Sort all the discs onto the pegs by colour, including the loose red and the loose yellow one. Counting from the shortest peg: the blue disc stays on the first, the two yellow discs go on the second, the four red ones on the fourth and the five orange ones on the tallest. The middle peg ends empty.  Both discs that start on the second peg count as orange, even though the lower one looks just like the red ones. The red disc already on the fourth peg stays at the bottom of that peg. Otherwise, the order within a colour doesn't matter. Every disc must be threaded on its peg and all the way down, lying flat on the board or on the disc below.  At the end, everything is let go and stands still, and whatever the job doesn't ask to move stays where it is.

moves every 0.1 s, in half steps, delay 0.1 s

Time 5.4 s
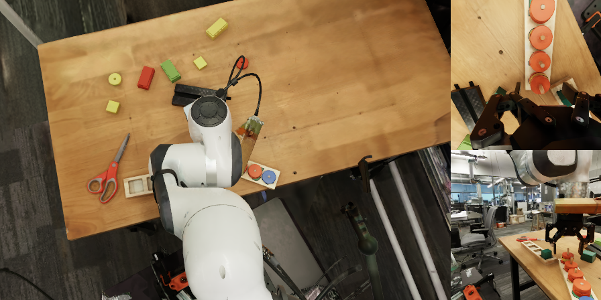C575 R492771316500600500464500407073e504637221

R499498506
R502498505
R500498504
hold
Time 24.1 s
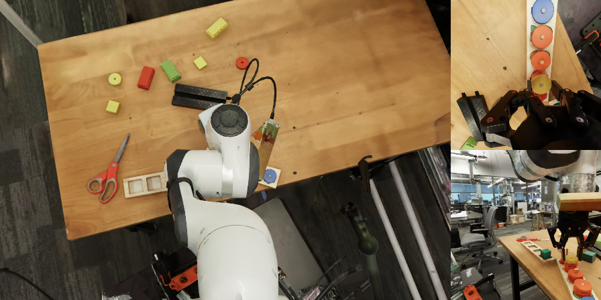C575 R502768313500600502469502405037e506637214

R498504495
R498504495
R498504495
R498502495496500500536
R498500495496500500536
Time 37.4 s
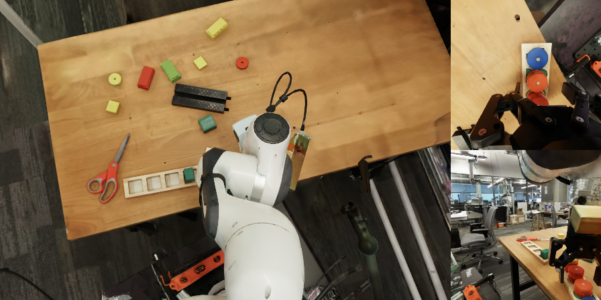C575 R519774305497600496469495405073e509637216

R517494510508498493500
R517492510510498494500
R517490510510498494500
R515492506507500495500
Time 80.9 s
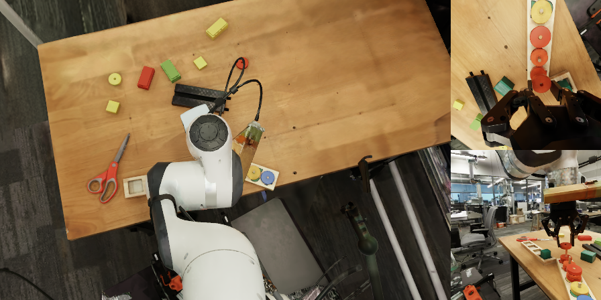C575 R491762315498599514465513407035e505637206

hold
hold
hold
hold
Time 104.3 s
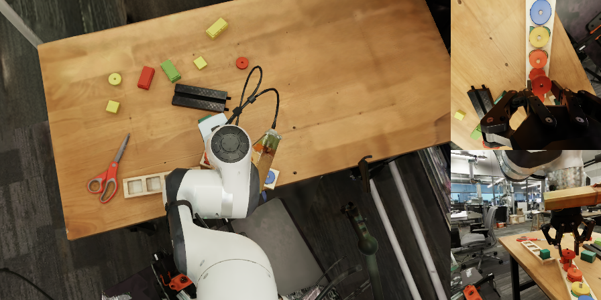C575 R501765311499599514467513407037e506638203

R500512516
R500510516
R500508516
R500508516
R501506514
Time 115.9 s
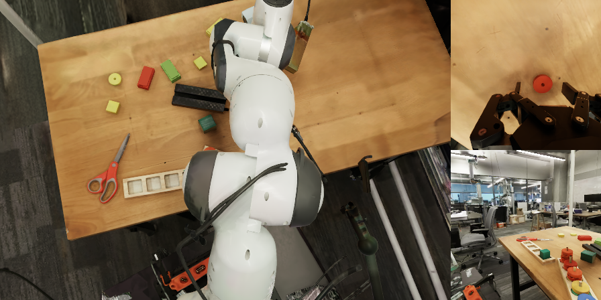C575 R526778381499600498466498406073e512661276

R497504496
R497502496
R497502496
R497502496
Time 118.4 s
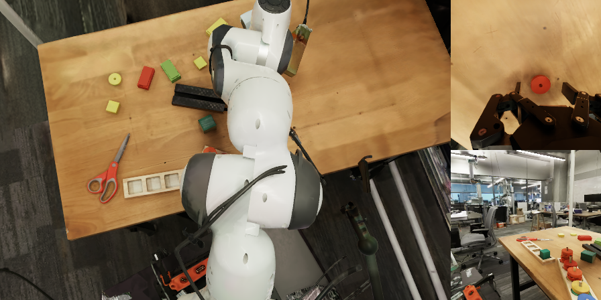C575 R525779381500600500467500406070e511660275

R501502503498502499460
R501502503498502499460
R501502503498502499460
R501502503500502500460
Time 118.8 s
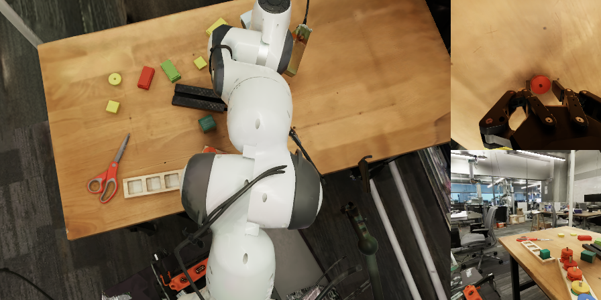C575 R526779381500600500467500406036e511660275

R501502503500502500464
R501502503500500500464
R501502503500500500464
hold
hold
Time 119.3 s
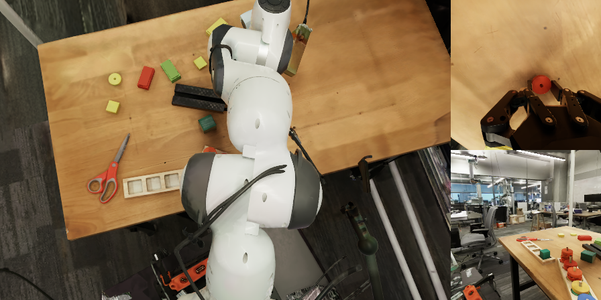C575 R526779381500600500466500406036e511660275

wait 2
R500476500
R500450500
R499398497
R498352492503500499490
R483354440
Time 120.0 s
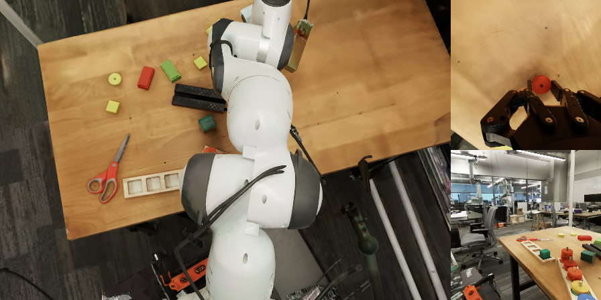C575 R525771383499600500466500406036e511658272

R466376389507500499490
R450424339507500499490
R440462304508500498490
R437484288510500499490
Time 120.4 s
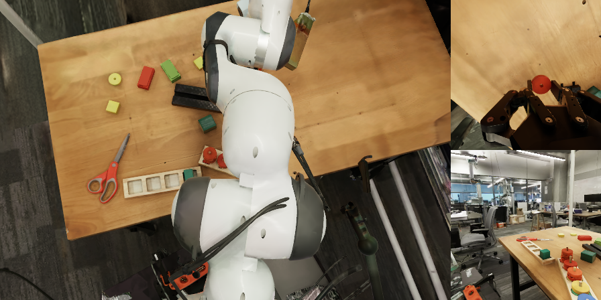C575 R520757370498600502466501406036e509648258

R436492283511498497490
R438490282514498496490
R439488285516498495490
R442486289516498495490
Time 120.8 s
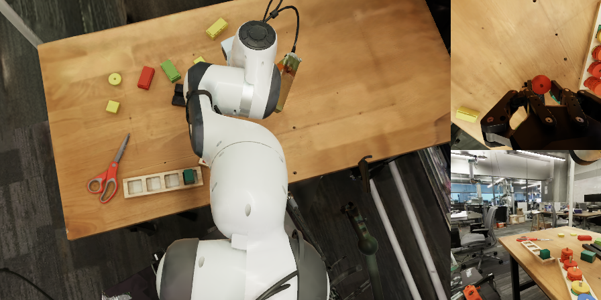C575 R510757344497600504465503406036e507639235

R446488293516498495490
R455502322516498495490
R465518350519498495490
R481530398516498495490
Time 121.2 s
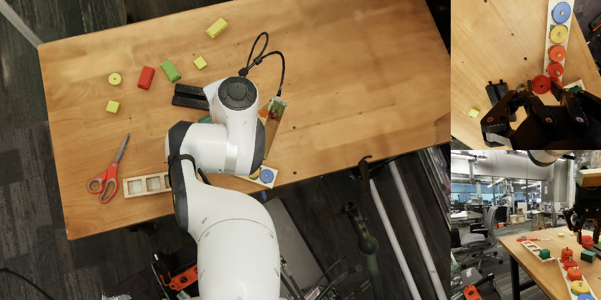C575 R501757320498600507466506406036e506637213

R491536433515500497490
R500532463511500497490
R501526478509500496490
R501518487508498498490
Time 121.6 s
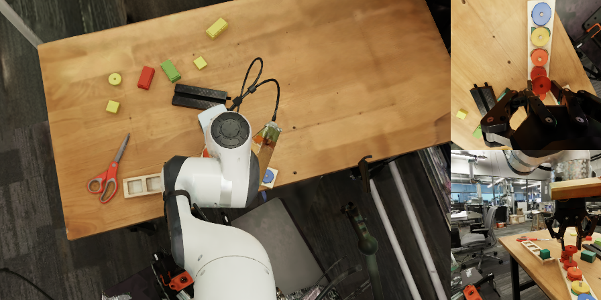C575 R501762313498599511465510407036e506638204

R499514490506498497490
R500514491506498497490
R500514491505498498490
R500514491505498498490
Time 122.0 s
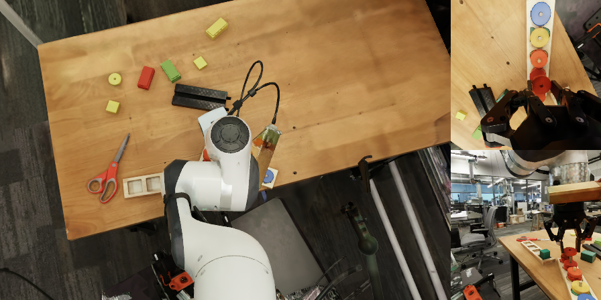C575 R501763312498599512465511407036e506638204

R499512490
R498510492
R498508492
R498506492
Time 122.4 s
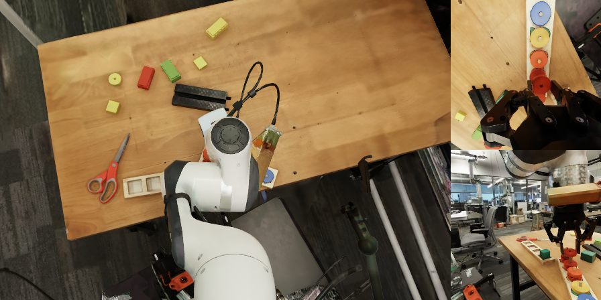C575 R501763312498599512465511407036e506638205

R498506492
R499506490
R499502493
R500498496
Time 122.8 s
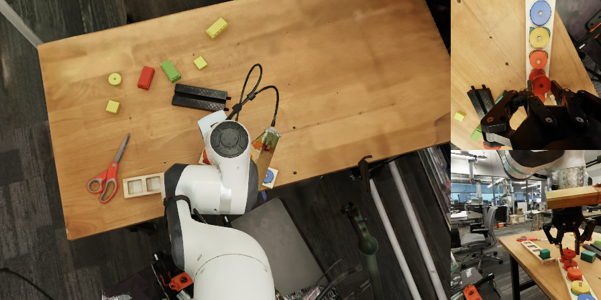C575 R500765312499599513466512407036e505638204

R501494498
R501492498
R501494498
R502498497
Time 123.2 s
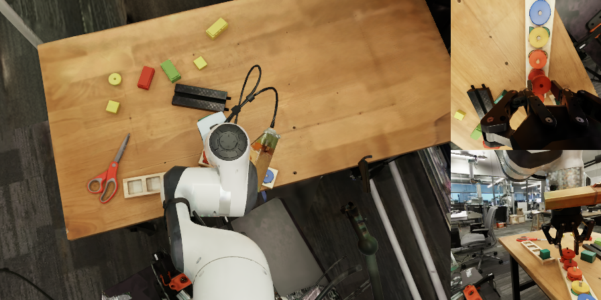C575 R500764312499599514466513407036e505638203

hold
hold
hold
hold
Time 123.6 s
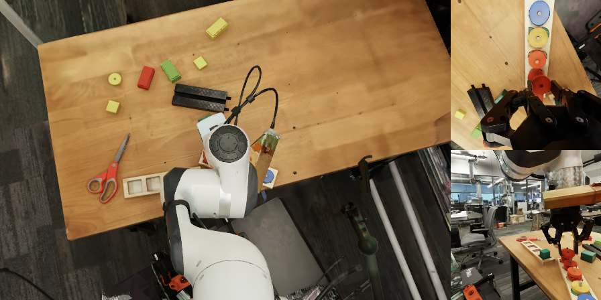C575 R500764311499599514466513407036e505638203

hold
R503504504
R503506506
R502510513
R502512517
R502512522
R502510522
R502508522
R503506520
R501506519
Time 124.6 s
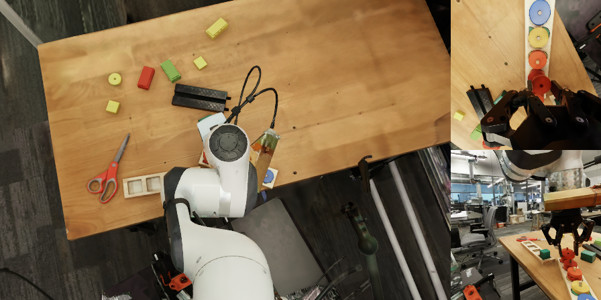C575 R500765312499599514466513407036e505638204

R501506519
R502506517
R501508514497500498490
R501508510492500498490
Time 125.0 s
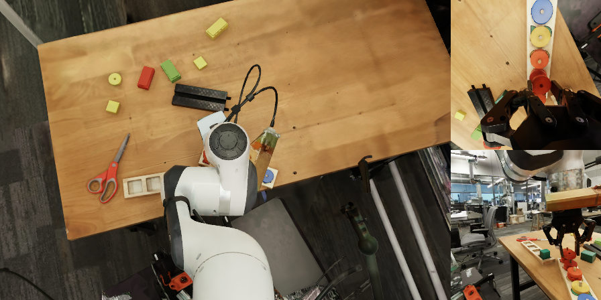C575 R500765313499599514466513407036e505637206

R503512504485500498490
R500500500500500500490
R500500500500500500490
R500500496
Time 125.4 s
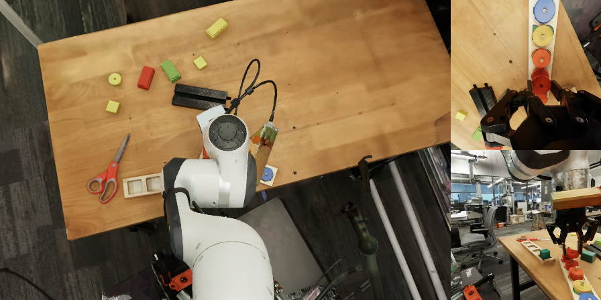C575 R500765315499599513466512407036e505637209

R499500493
R499500493
R499488493
R501476494
R502474485
R503474474
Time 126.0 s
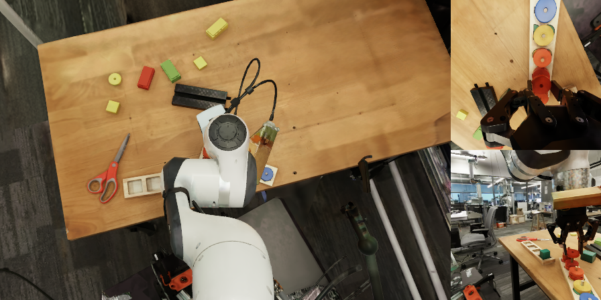C575 R500764316499599513466512407036e505637208

R505478471501500498490
R504484472
R506494473
R506502473
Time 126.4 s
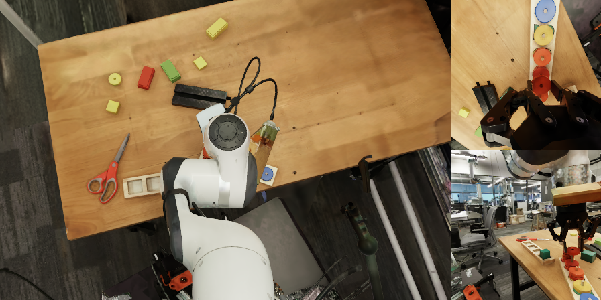C575 R500763315499599514466513407036e505637207

R505506475
R505506480
R505504482
R504502484
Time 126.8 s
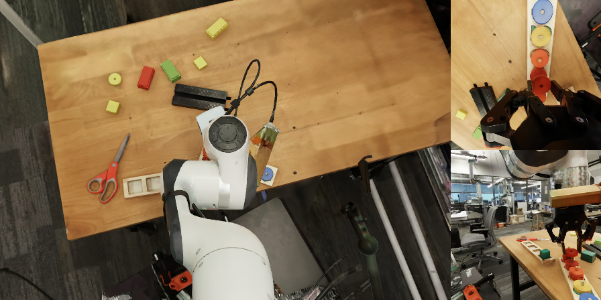C575 R500764314499599513466512407036e505637207

R503502486
R505500487
R505500487
R505500487
R504498489
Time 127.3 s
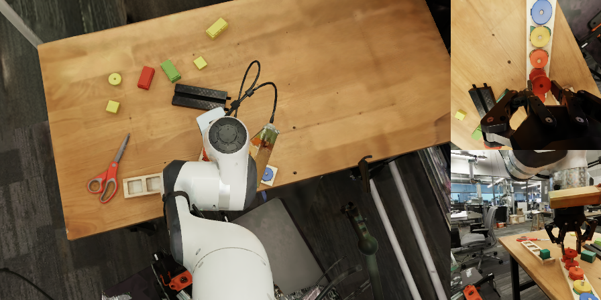C575 R500765314499599513466512407036e505637206

R503496490
R504494493
R502494497
R501496498
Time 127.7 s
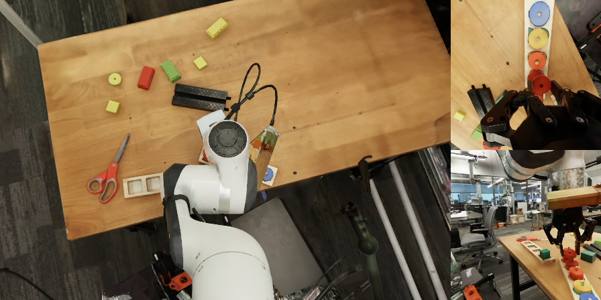C575 R500765312499599514466513407036e505638205

hold
hold
hold
hold
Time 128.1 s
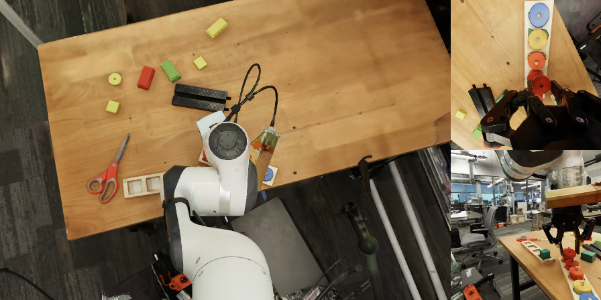C575 R500764312500599514467513407036e505638204

R499504506
R497508510
R497508510
R497510510
R498512515
R498514520
R498514520
R498512520
R498508520
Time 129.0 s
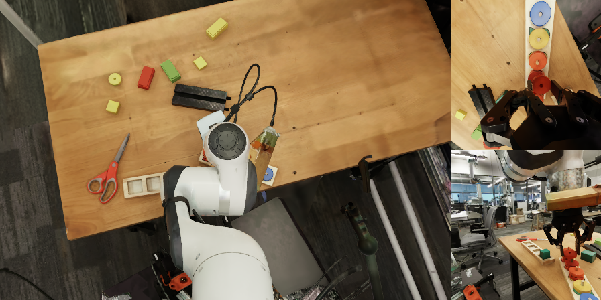C575 R500765313500599515467514407036e505638205

R499506518
R497506517
R498506515
R498506515
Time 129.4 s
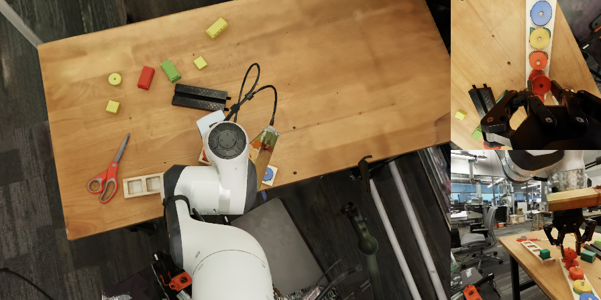C575 R500765313500599515467514407036e505637206

R498508512496502500490
R498510508493502501490
R499514502487502499490
R499516497480500498490
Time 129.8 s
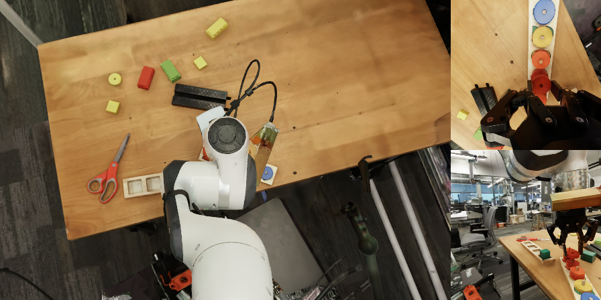C575 R500766316500599514466513407036e505637209

R502516492478500499490
R504512489479500500490
R506510485482500499490
R505504487487500499490
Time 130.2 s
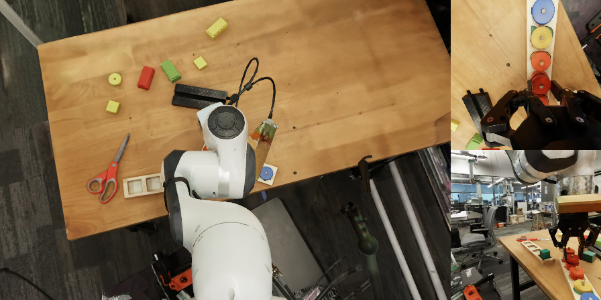C575 R500769315500600505466505406036e505637216

R505504487491500500490
R502506488
R502506488
R502504488
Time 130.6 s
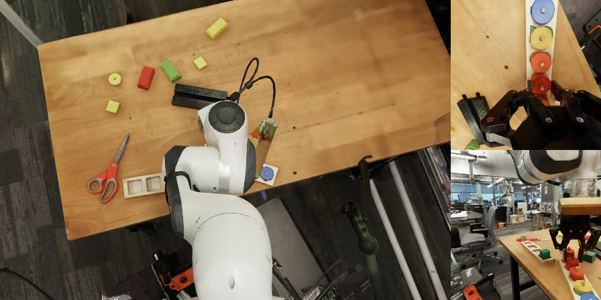C575 R501771315500600502466502406036e505637218

R502504488
R502504488
R502504488
R502504488
R502504488
R502504488
R502504488
R502502488496500500537
R502500488496500500536
R515492485496498500536
R526478490500498500529
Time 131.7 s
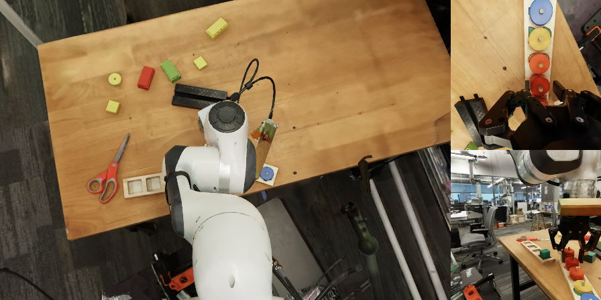C575 R501772313500600500466500406053e505637219

R544480490502498501520
R558486491502498501511
R548494492
R532502492503494502500
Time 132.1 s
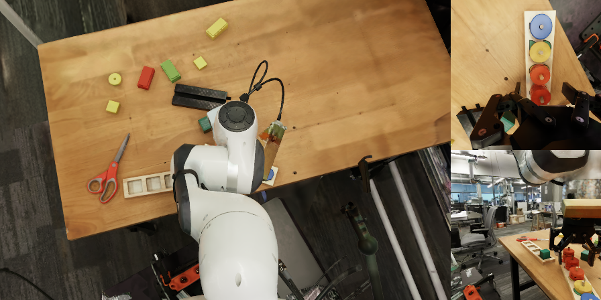C575 R508772313501600499464499407073e505637219

R511508492503494502500
R501512494503494502500
R499508497506494501500
R499502502506494501500
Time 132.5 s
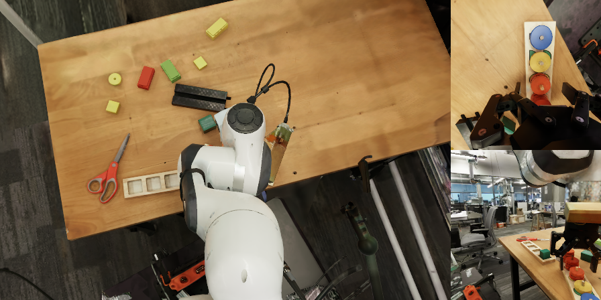C575 R510774311501600497465498406073e506637220

R501496503506494501500
R500492504506496501500
R500490504508496502500
R500490504508496502500
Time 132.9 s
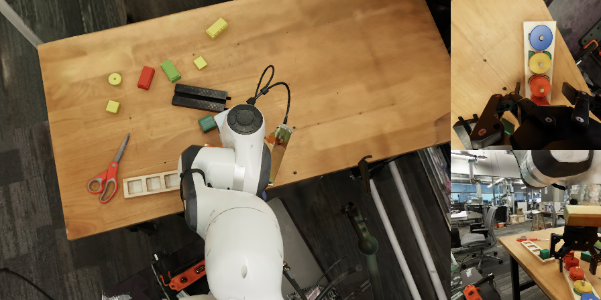C575 R510775311501600498465498406073e506637221

R499492502506496501500
R498492499
R497492498
R495492497
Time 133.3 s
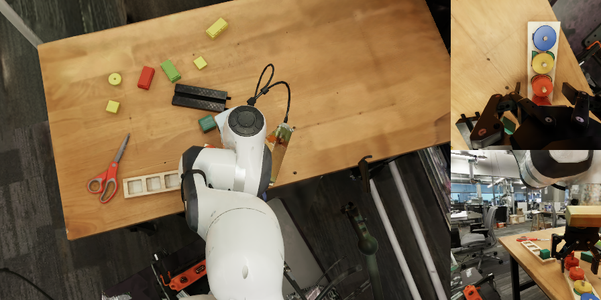C575 R511774312501600500467500406073e506637220

R495494497
R495496497
R497500498
hold
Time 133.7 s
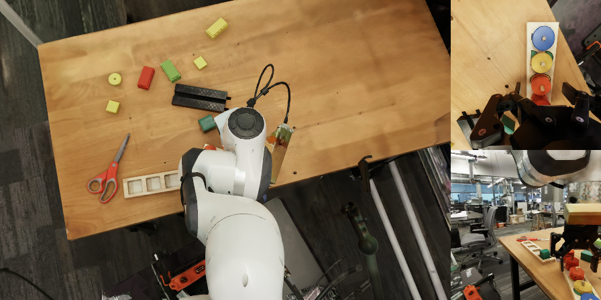C575 R510773311501600501467501406073e506637218

hold
hold
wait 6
R499502502499500502460
R499502502500500500460
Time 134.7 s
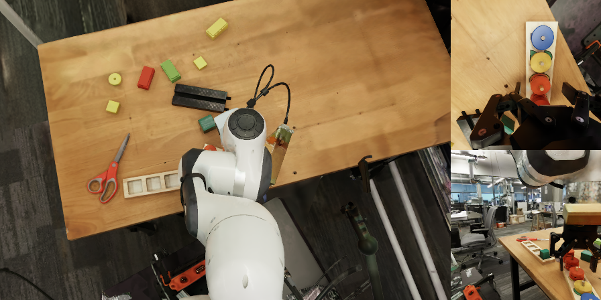C575 R510773311500600501467501406070e506637218

R499502502500500500460
R499502502498500499460
R501502503500500500460
R501500503500500500460
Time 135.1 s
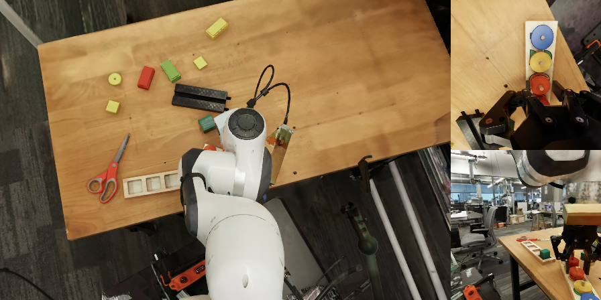C575 R510774311500600500467501406035e506637218

R501500503500500500465
R501500503500500500465
R501500503500500500465
hold
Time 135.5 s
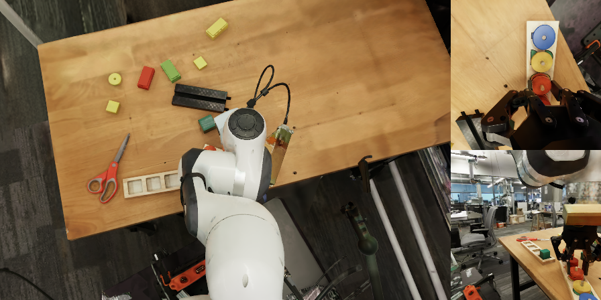C575 R510774311500600501467501406035e506637218

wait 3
R503490495
R505480487
R503466486
R503454486
R502442488
R502436488
R503430486
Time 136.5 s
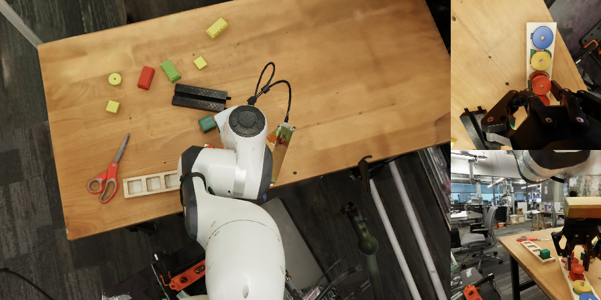C575 R510769312500600500467500406035e506637214

R503424486
R475440495503500499490
R447458505507500499490
R415476512509500500490
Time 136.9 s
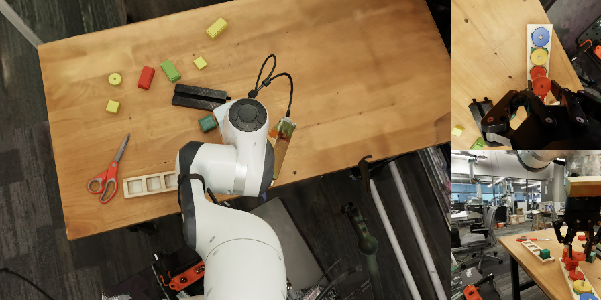C575 R508761313499600502468502405035e506637209

R394488517512502500490
R410490518513504501490
R432494515515504502490
R464506507513506501490
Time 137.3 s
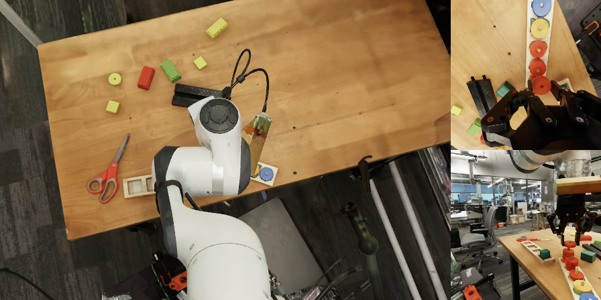C575 R493759316498600508469507405035e505637208

R487520499513506501490
R497524494509506500490
R500522488505506498490
R499512490
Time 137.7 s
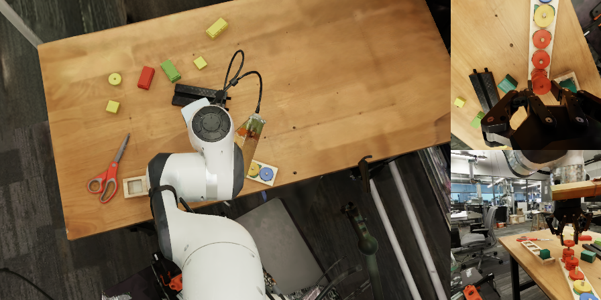C575 R492762317498599513469511406035e505637209

R498506492
R498502492
R498502492
R499502490
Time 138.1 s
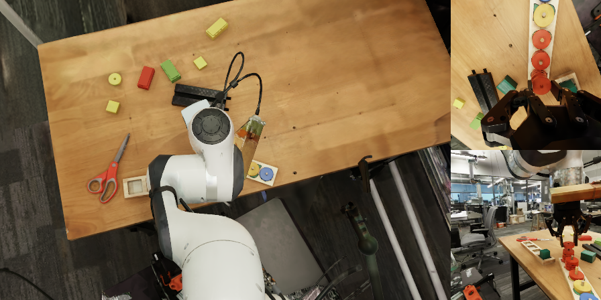C575 R492762317498599513468512406035e504637209

R500500491
R502498492
R505496496
R506494497
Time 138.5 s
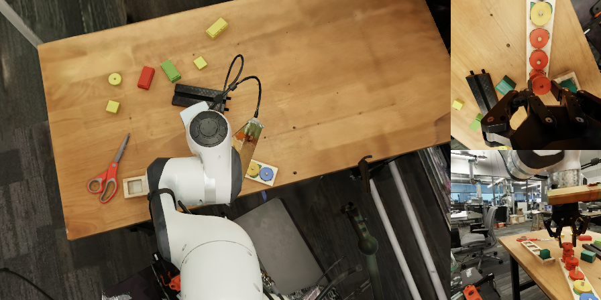C575 R491763317498599513467512407035e504637209

R505494498
R505496498
R505498498
R505500498
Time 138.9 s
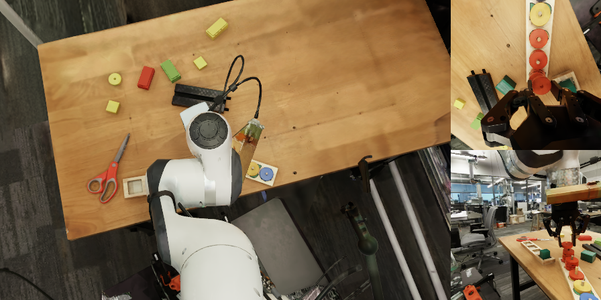C575 R491762316498599514466513407035e504637208

hold
hold
hold
hold
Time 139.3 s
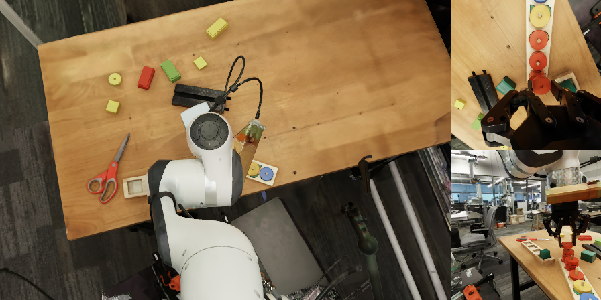C575 R492762316499599514466513407035e504637207

hold
R498504503
R497506505
R496510511
R496512516
R496512519
R496512519
R496508519
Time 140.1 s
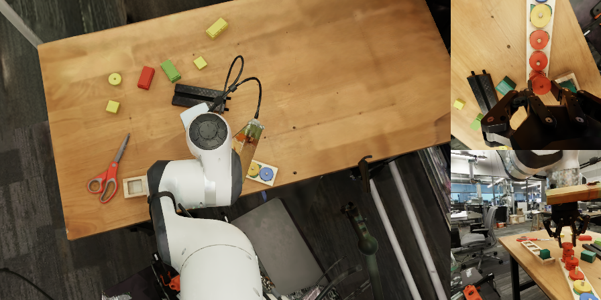C575 R491763316499599514467513407035e504637208

R496506519
R496504519
R496504519
R497506517
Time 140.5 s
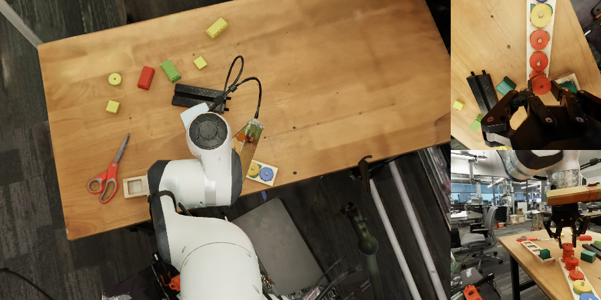C575 R491763317499599514467513407035e504637209

R497508514496500503490
R498510508493500501490
R498512503487500499490
R500512500480500498490
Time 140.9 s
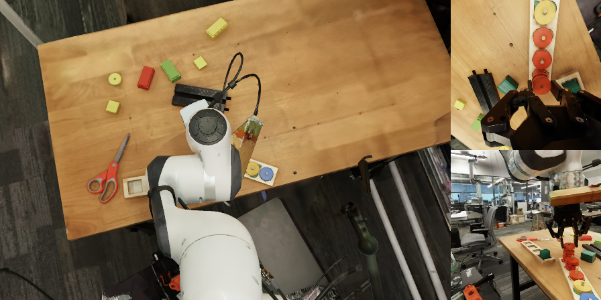C575 R491764319499599513467512406035e504637212

R503510495480500498490
R506510490480500498490
R506510485480500498490
R506506485485500498490
